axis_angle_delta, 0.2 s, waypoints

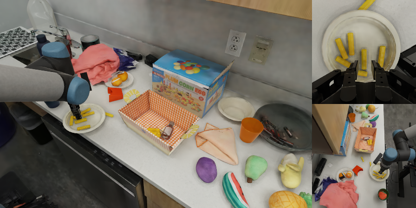R 416 214 60, 0 0 -100, -53 -85 0, 26. Camera 105 -404 672, 60 43 -68, 58 -82 0

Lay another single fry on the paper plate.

position: 1.3 -0.6 0.1; rotation: -0.45 -0.29 -0.84 2.8; gripper: 2.7
